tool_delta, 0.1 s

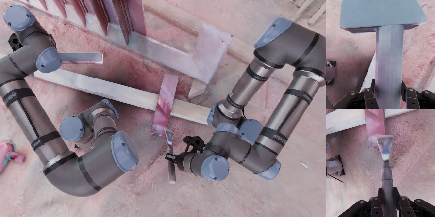R 31 892 43, -40 91 14, 87 42 -26, 25. L -479 771 466, -18 97 15, -10 -17 98, 48. Camera 1109, -1 96 29, 100 1 0

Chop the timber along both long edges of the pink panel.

R459545515497512472475 L585467580518493506460
